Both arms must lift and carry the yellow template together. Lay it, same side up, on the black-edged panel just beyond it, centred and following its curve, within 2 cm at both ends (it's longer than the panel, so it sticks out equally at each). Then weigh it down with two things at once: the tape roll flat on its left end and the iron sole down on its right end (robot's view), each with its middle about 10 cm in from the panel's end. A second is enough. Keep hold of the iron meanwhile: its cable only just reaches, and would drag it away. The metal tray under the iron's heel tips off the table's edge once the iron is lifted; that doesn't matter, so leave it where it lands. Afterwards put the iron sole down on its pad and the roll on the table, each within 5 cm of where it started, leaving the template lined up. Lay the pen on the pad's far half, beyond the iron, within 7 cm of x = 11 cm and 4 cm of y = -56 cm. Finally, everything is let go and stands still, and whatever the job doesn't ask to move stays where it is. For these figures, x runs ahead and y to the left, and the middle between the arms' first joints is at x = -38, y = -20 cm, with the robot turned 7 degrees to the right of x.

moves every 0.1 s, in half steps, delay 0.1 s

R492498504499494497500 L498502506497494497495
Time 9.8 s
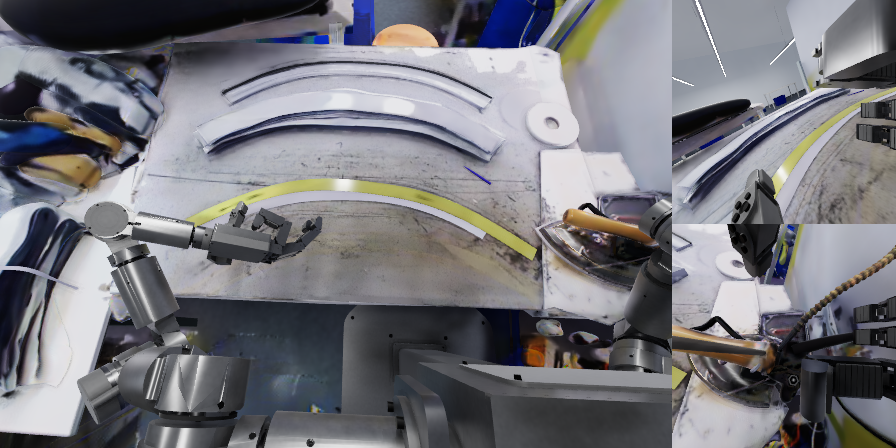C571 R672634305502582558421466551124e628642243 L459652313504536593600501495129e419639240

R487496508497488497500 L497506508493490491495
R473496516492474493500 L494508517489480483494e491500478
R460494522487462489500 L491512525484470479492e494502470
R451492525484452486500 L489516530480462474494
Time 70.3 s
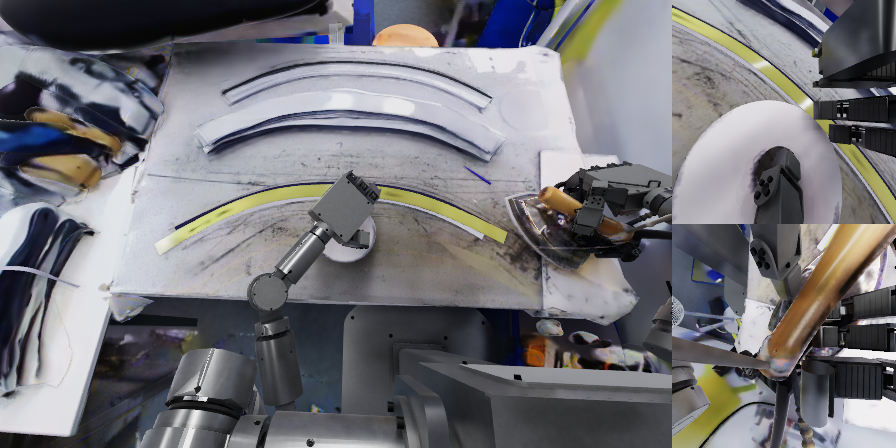C571 R626649304494587452450455426026e659641260 L507668317487599508527496596041e471652206

R555500483e529516476 L599510478500516500500
R553502483e524516474 L596510479500516500500
R544506484500498500490 L599508478498518499500
R536510487 L599508478500518500500
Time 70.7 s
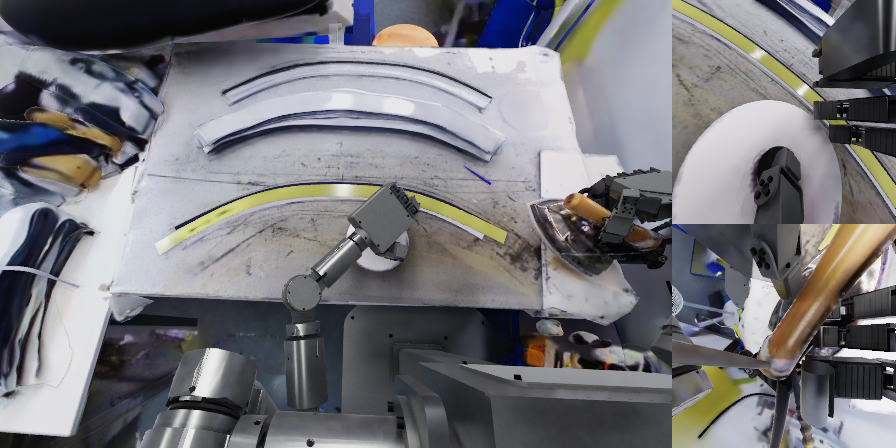C571 R636649301495588452451456425026e666643257 L526670313488599509538496592041e479651206

R524516492 L590510479500516500500
R520522497e568486494 L579512481498514499500
R509522499e533502484 L558516486501510498500
R503522499 L539520491501506498500
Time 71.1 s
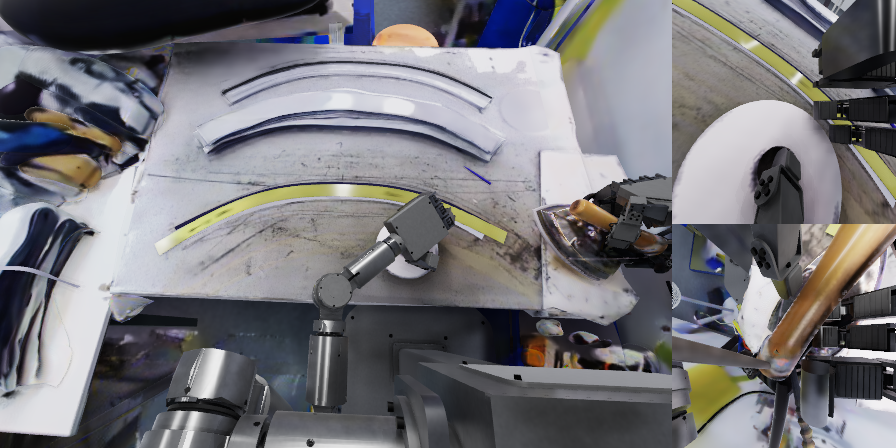C571 R641653300496588452451457424026e682640256 L545674308488599511549496587041e485649207

R500518500 L519520494e511496500
R500516500 L507520498
R500512500e489518477 L502514501
R501510498e485518478 L500510500
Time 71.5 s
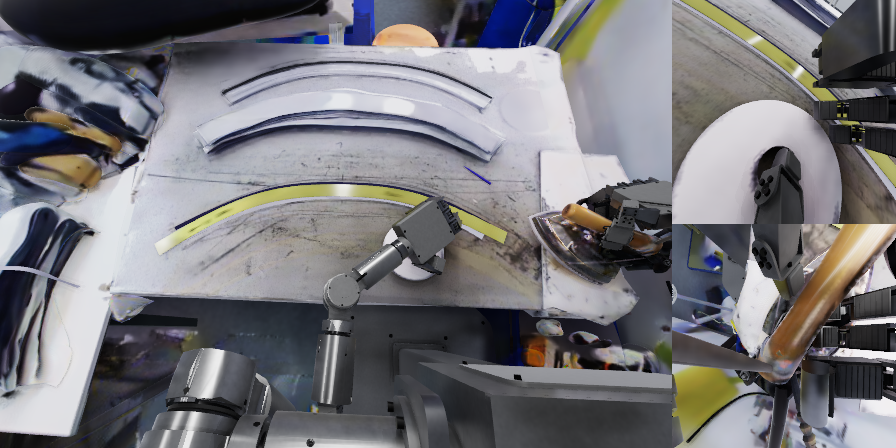C571 R641656300496588452451457424025e683642253 L547677308489599511550496586041e486648207

R498506499 L500504500500502500512
R498504499 L501500498500502500512
R500502500502500501505 L500498500500500500514
L500498500500500500514
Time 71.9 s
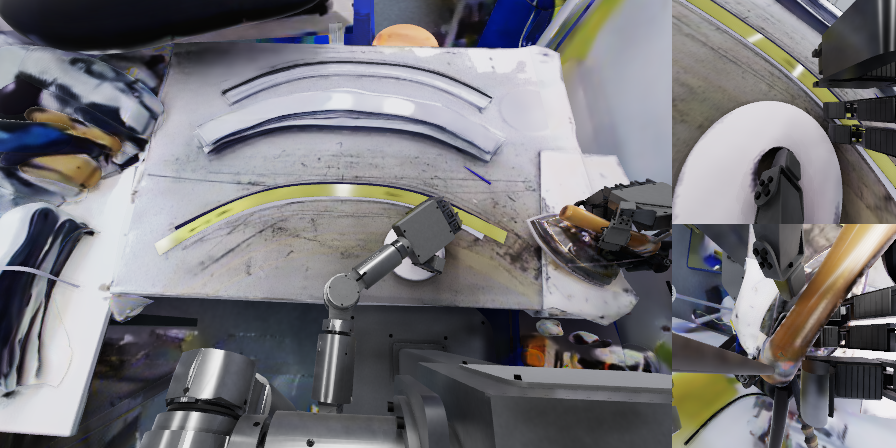C571 R641657300496588453452457424024e681644251 L548678308490599511550496586051e486648207

R500502500500500500514e484510490 L498496499500500500511
R498502499500500500513e480510491 L499494497500500500507
R498500499500500500528 L496486499
R503500499500500500518 L494476500
